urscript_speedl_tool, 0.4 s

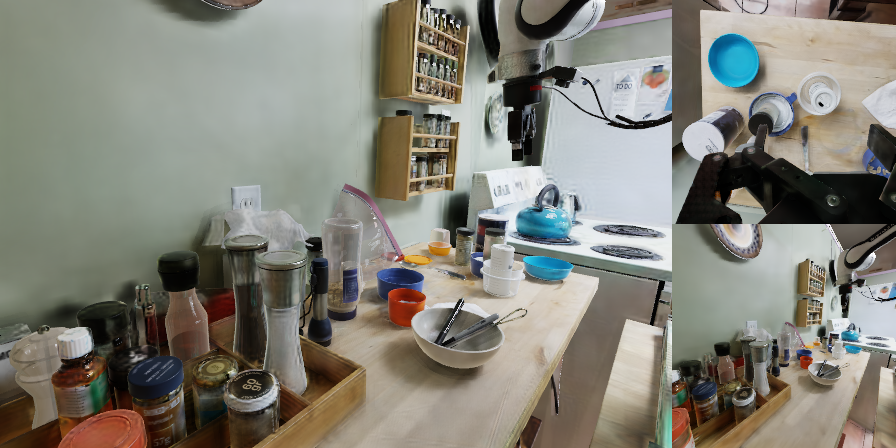R 417 20 807, 13 99 4, -61 11 -79, 84. Camera 334, 0 21 98, 100 -1 0

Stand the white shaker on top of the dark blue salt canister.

speedl(in_tool([-0.032, 0.053, 0.227, -0.17, -0.11, 0.12]), a=5)
rq_move(0)
